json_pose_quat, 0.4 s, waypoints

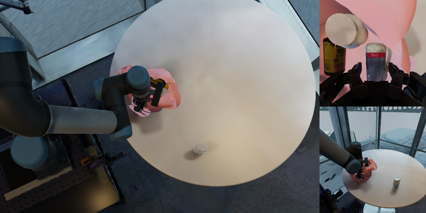R 440 51 56, 0 -1 -100, -66 -75 0, 60. Camera 345 -320 1395, 11 23 -97, 90 -43 0
{"arm": {"position": [0.440, 0.051, 0.056], "rotation": [0.003, 0.935, -0.354, 0.003], "gripper": 0.060}}

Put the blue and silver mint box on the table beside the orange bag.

{"arm": {"position": [0.438, 0.052, 0.044], "rotation": [0.003, 0.935, -0.355, 0.001]}}
